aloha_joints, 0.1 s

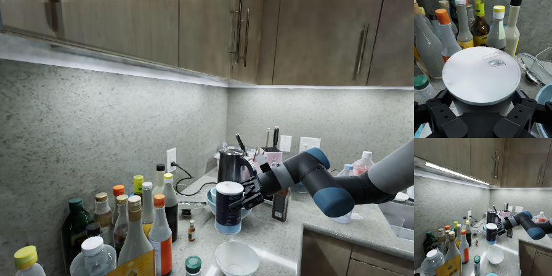R joints -202 -52 104 -164 -36 -62, 732 63 198, 52 67 -54, 79 -62 -1, 83. Camera 286 454 524, 82 -53 -21, -54 -84 3
[-3.530, -0.916, 1.807, -2.862, -0.623, -1.079, 0.97]

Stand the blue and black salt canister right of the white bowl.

[-3.612, -1.031, 1.873, -2.776, -0.609, -1.133, 0.50]
